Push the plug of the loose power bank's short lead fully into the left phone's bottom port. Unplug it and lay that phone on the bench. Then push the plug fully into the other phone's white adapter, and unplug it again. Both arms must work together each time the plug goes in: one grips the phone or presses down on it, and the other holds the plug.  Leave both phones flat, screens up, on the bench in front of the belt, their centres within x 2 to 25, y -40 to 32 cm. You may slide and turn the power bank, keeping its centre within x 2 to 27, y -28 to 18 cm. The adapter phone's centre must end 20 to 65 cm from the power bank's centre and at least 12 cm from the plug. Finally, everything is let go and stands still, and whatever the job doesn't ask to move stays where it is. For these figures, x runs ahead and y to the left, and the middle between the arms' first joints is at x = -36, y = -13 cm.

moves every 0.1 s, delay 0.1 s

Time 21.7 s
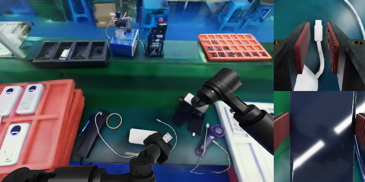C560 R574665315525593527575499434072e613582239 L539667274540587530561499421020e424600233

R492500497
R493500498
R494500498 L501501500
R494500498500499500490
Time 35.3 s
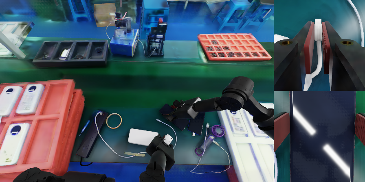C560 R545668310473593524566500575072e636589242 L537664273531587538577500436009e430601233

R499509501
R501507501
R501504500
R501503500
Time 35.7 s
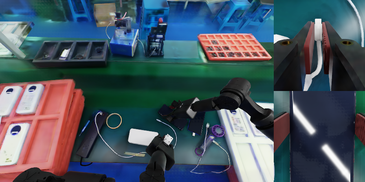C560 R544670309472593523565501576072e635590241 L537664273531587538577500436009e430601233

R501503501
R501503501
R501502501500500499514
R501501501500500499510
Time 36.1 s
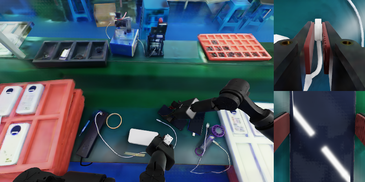C560 R543671309471593523564501577076e635590241 L537664273531587538577500436009e430601233

R501500501500500500508
hold
hold
hold
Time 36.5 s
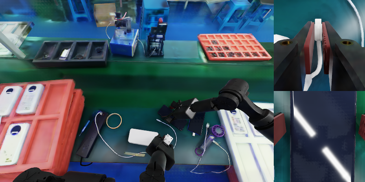C560 R544671309471593523564501577081e634590241 L537664273531587538577500436009e430601233

hold
R500496500
R500492500
R500488500501500500505
R500486501501500500505
R500486501500500500505
R500486500
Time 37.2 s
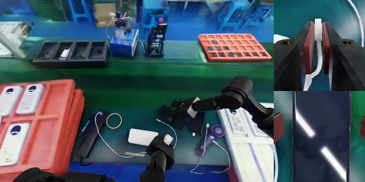C560 R544666310472593524564500576084e635589242 L537664273531587538577500436009e430601233

R500491500
R500497500
R500500500
hold
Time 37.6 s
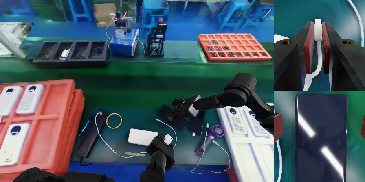C560 R544663310472593524565501576084e635587243 L537664273531587538577500436009e430601233

R501500500e500500500
R503500499499503500500e501499500
R505500498499506499500e501498501
R507501496498507499500e502498501
R509500494498509499500e504498501
R512501494498512499500e505497501
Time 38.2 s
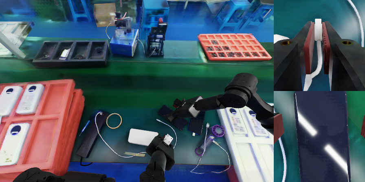C560 R547663308475594524575503566084e636586243 L537664273531587538577500436009e430601233

R514501493498513498500e505496502
R517501493497515498500e504496502
R519500493497517498500e505496502
R520500492498518498500e506495502
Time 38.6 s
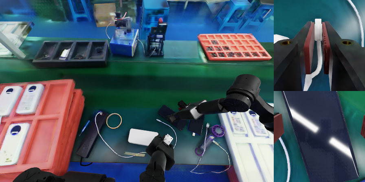C560 R554664304484596525589504545084e638585244 L537664273531587538577500436009e430601233

R521500492499518497500e507495502
R523500492500519497500e507495502
R523500492500520498500e508495502
R524500492501520498500e508495502
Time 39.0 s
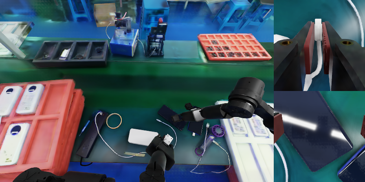C560 R562664301493596527598501520084e641583244 L537664273531587538577500436009e430601233

R525499492501520498500e508494502
R525499492502519498500e508494502
R524499493502518498500e508495501
R523498494503517499500e507495501
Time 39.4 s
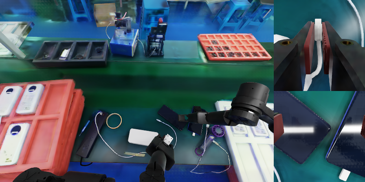C560 R572664298504596529599499489084e644581245 L537664273531587538577500436009e430601233

R522498494503517499500e507495501
R521498495503515499500e506496501
R518498496503513499500e505496501
R516498496503511499500e504497501
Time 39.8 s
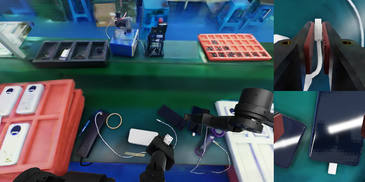C560 R580663296512594531594499466084e646579246 L537664273531587538577500436009e430601233

R512498497503509499500e503497501
R509499498502506499500e502498500
R505499499501503500500e502499500
R502499500e502500500
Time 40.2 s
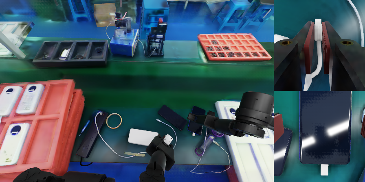C560 R584662295516593533590500457084e647578246 L537664273531587538577500436009e430601233

hold
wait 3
R502502503
R504504506
R505505509
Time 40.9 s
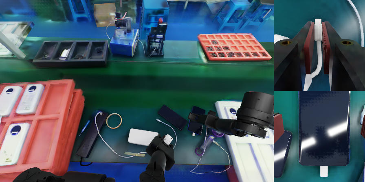C560 R585662296516593533590500457084e647578246 L537664273531587538577500436009e430601233

R506505510
R505505510
R505505509500499500500
R504503506
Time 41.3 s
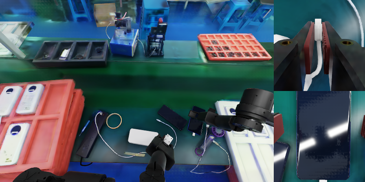C560 R587665300516593533591500458084e649578246 L537664273531587538577500436009e430601233

R504503506
R503503506
R504503506
R502502504
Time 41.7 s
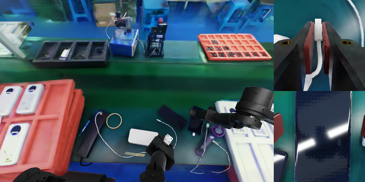C560 R588666302516593533591500458084e649579246 L537664273531587538577500436009e430601233

R502502504
R502502505
R502503505
R502503504
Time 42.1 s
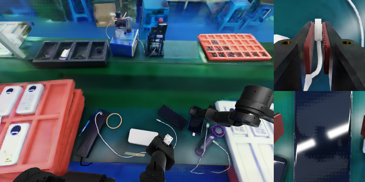C560 R589666304516593533591500458084e649579245 L537664273531587538577500436009e430601233

R502502503
R501502502
R501503501
R501503501
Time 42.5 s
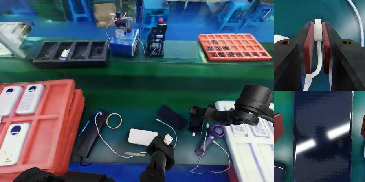C560 R589667305516593533591500458084e650579245 L537664273531587538577500436009e430601233

R501503501
R501503501
R500503501
R500503501
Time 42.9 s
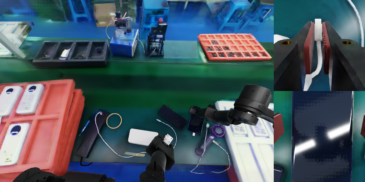C560 R590668306516593533591500458084e650579245 L537664273531587538577500436009e430601233

R500502501
R500502500
R500503500
R500503500
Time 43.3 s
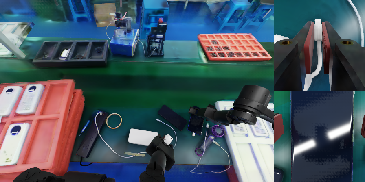C560 R590669306516593533590500457084e650580245 L537664273531587538577500436009e430601233

R500503500
R500503500
R500503500
R500502500
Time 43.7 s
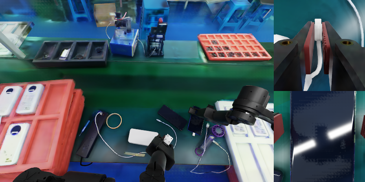C560 R590670306515593533590500457084e650580245 L537664273531587538577500436009e430601233

hold
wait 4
R499502499500499500500
R499503498
R500502499500499500474
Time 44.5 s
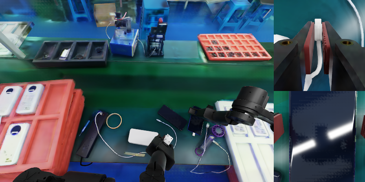C560 R590671306515593533591500458084e650581245 L537664273531587538577500436009e430601233

R500501500500500500474
R500500500500500500480
R500500500500500500486
R500498499500500500486
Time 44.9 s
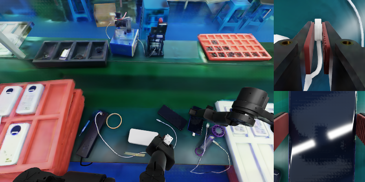C560 R589671306515593534591500459074e650581245 L537664273531587538577500436009e430601233

R500499499500500500486
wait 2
R500495500
R501491500
R500489500
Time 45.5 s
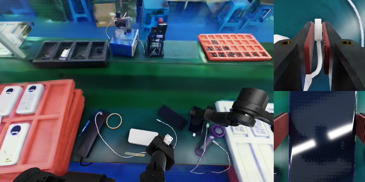C560 R590670305516593533591499459074e650580245 L537664273531587538577500436009e430601233

R498487501
R495489502500501500490
R493490502500502500490
R490494502500503500490
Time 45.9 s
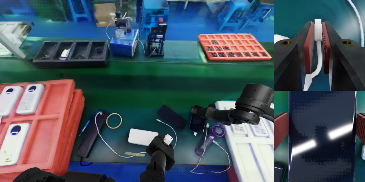C560 R588665305516593533590499457074e647578246 L537664273531587538577500436009e430601233

R487496502500504500490
R486498502500504500490
R485499502501503500490
R486499502500504500490
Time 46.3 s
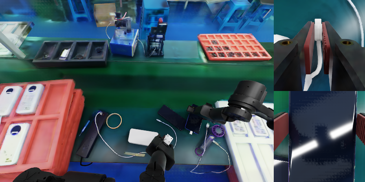C560 R584665306518593532588500453074e641578246 L537664273531587538577500436009e430601233

R486500501500504500490
R486500502500504500490
R485500502500503500490
R485499502500504500490
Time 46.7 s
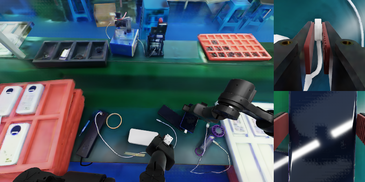C560 R579665307520593531585499448074e633578245 L537664273531587538577500436009e430601233

R485499502500504500490
R485499502500504500490
R486499502500504500490
R486500501500504500490
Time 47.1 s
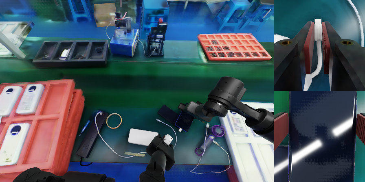C560 R573665308522593530581499442074e623577243 L537664273531587538577500436009e430601233

R486501501500503500490
R486502502500503500490
R487502502500504501490
R490501500
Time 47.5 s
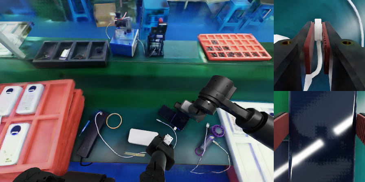C560 R568665309523593529579499438074e616575242 L537664273531587538577500436009e430601233

R492502500500502500490
R492502501
R491502500500502500490
R493501498
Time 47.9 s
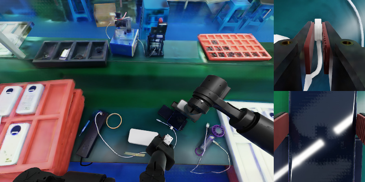C560 R565666309524593528577499436074e611574240 L537664273531587538577500436009e430601233

R495500496
R496500495
R497500496
R497500496
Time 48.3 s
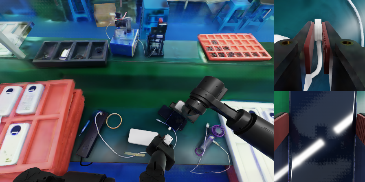C560 R563666308524593528576500436074e609574239 L537664273531587538577500436009e430601233

R498500496
R498500496
R498500497
R498500497
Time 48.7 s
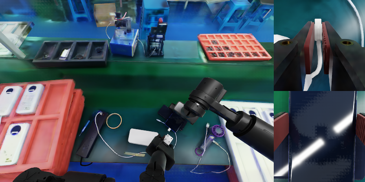C560 R563666306524593528576500436074e609575239 L537664273531587538577500436009e430601233

R498500497
R499500497
R499500498
R499500498
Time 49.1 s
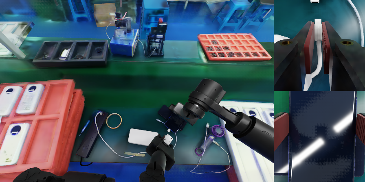C560 R562666305524593528577500436074e609575239 L537664273531587538577500436009e430601233

R499500498
R499500498
R499500498
R499500498
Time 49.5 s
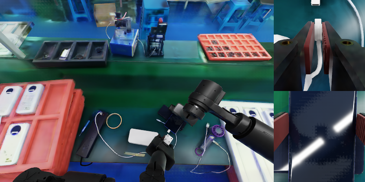C560 R562666304524593528577500436074e609575239 L537664273531587538577500436009e430601233

R499500498
R499500497
R499500497
R499500498
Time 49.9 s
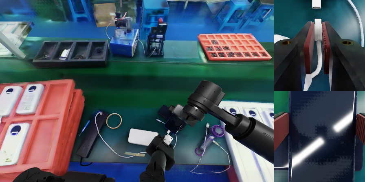C560 R561666303524593528577500436074e609575239 L537664273531587538577500436009e430601233

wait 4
R499500499
R499500498
R499501498
R498501498
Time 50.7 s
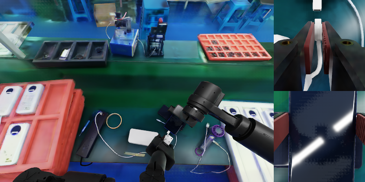C560 R561666303524593528577500436074e609576239 L537664273531587538577500436009e430601233

R498501498
R498501498
R499501499
hold
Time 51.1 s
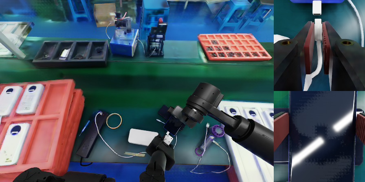C560 R560667302524593528577500436074e609576238 L537664273531587538577500436009e430601233

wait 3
R499500498
R498500496
R499500497
R498500497
R498500497
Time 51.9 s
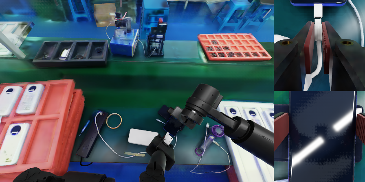C560 R560667301524593528576500436074e609576238 L537664273531587538577500436009e430601233

R498500497
R498500498
R498500498
R498500498
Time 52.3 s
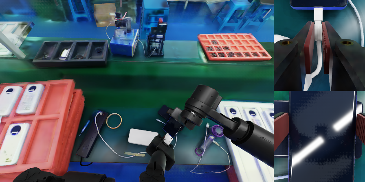C560 R559667300524593528576500436074e608576238 L537664273531587538577500436009e430601233

R498500498
R498500498
R498500498
R498500498
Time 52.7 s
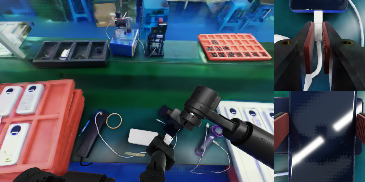C560 R558667299524593528576500436074e608576238 L537664273531587537577500436009e430601233

R498500498
R498500498
R498500497
R498500497
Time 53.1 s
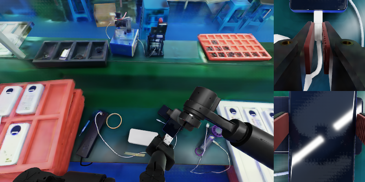C560 R559667299525593529576500435074e608577238 L537664273531587537577500436009e430601233

R498500498
R498500498
R498501498
R498501498
R498500498
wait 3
R502500502
R504500506
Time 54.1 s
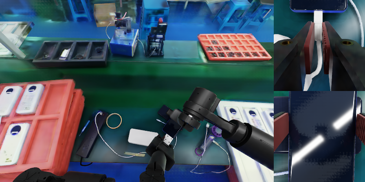C560 R559667299525593529576500435074e608576238 L537664273531587537576500436009e430601233

R507501508
R509500510
R510500511
R509499510
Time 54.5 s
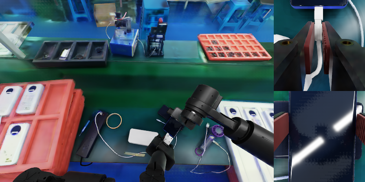C560 R561667302524593528577499436074e610576239 L537664273531587538576500436009e430601233

R509496506
R509493503
R510494501500498500490
R511495500
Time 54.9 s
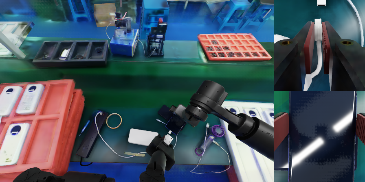C560 R564664303523593529578500437074e615576241 L537664273531587538576500436009e430601233

R513497499501497500490 L500504500
R515499498501497500490 L500508500
R516500498500497499490 L500509500
R515500498500497499490 L500508500
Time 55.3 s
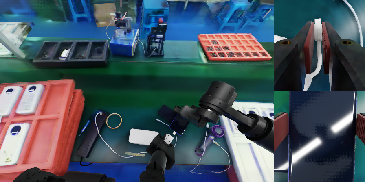C560 R569664302522593530580500440074e622578243 L538665274532587538576500435009e430602233

R514501497500497500490 L500507500
R514500498500497500490 L499506500
R515500498500497500490 L499505500
R515500498500497500490 L500504500
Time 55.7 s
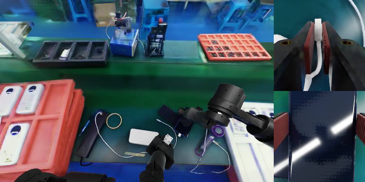C560 R574664301521593531583500444074e629579244 L538667274532587538576500435009e430603232

R515500498500497500490 L500502500500499500526
R514500498500497500490 L500501500500499500526
R514502498501497500490 L500500500500500500523
R514503498501497499490 L500500499500500500507
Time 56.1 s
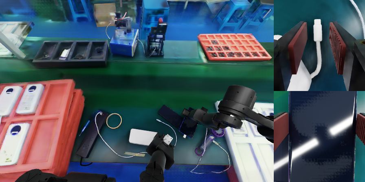C560 R580664299519593532586500448074e638579245 L538667274532587538577500436033e430603232

R515504497500497499490 L499496499
R513505498500497500490 L500492500
R512506499 L500489500
R511507498500498500490 L500487500
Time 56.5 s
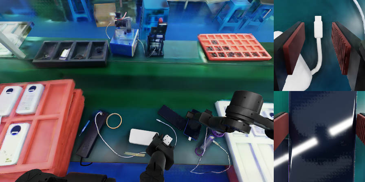C560 R584666298519593532587499451074e643580245 L537666273531587538577500436033e430602232

R507508499 L499486499
R504510500 L499487498
R501507500 L498488496
R501505500 L497488496
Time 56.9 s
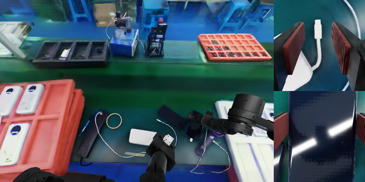C560 R586670297518593532588499452074e646581245 L537661272531587538577500436033e430601234

R501503501 L496487496
R501503501 L496487496
R501502501500500500514 L497488496
R500501501500500500509 L497488496
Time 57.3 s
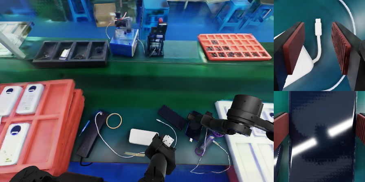C560 R586671298518593532588500452077e646582245 L535656271531587538577500436033e430599235

R500496500500500500507 L497488496
R501491500 L497488496
R501488501500500500505 L497489496
R501486501500500500505 L497489496
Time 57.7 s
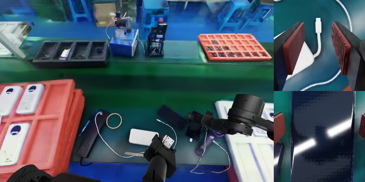C560 R586667298518593532588500452082e646581245 L534651269531587538577500436033e430598235

R500487501 L498494498
R500489501 L500498499
R500491501
R501492501
